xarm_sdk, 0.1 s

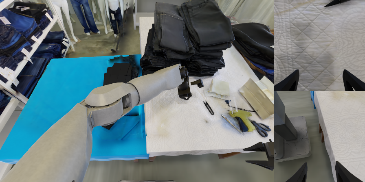R 259 -388 156, 13 71 -70, 98 -18 0, 41. L 622 -231 64, -4 -40 -91, -100 7 1, 65. Base. Head 0 55. Camera 160 60 775, 57 2 -82, 0 -100 -2
right.set_servo_cartesian([259.2, -387.9, 155.9, 180.0, -45.9, 79.8])
right.set_gripper_position(391)
left.set_servo_cartesian([622.4, -231.2, 64.0, 179.5, -23.9, -93.7])
left.set_gripper_position(613)
base.move(0.0, 0.0, 0.0)
head.move(0.0, 54.6)

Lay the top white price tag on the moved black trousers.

right.set_servo_cartesian([259.3, -388.0, 155.8, 179.9, -45.9, 79.8])
right.set_gripper_position(396)
left.set_gripper_position(627)
base.move(2.4, -8.0, 0.0)
head.move(0.0, 54.7)
